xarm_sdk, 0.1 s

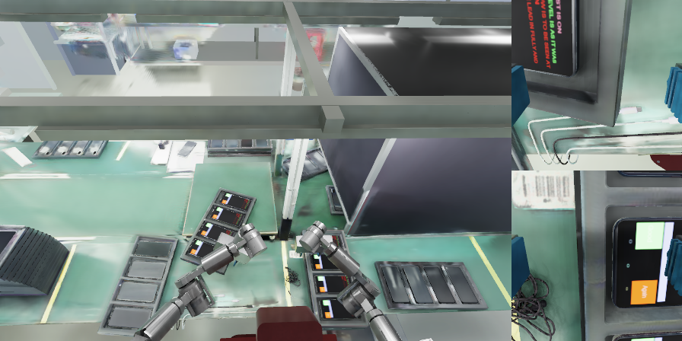R 492 -212 104, 15 -7 -99, -4 -100 6, 72. L 450 154 152, 9 29 -95, -30 -90 -31, 73. Camera -55 68 1220, 69 -4 -72, -3 -100 2
right.set_servo_cartesian([491.9, -212.2, 103.6, 176.4, -9.0, -1.6])
right.set_gripper_position(829)
left.set_servo_cartesian([449.6, 154.4, 151.7, -162.1, 0.2, -18.3])
left.set_gripper_position(836)

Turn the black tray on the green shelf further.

right.set_servo_cartesian([491.7, -211.6, 117.5, 176.5, -9.0, -2.1])
right.set_gripper_position(849)
left.set_servo_cartesian([449.5, 154.5, 165.4, -162.4, 0.0, -18.5])
left.set_gripper_position(850)
